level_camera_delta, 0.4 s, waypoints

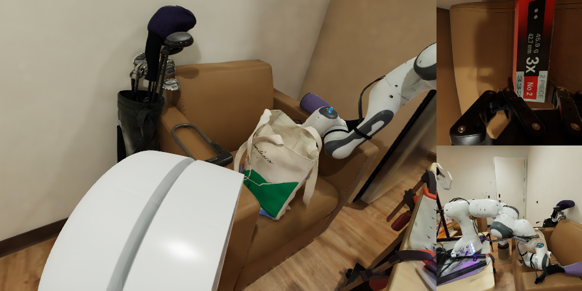R 392 685 866, -22 93 30, 46 37 -81, 49. Camera 486, 5 59 80, 100 -9 0

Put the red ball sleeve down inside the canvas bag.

R500499499500500500499
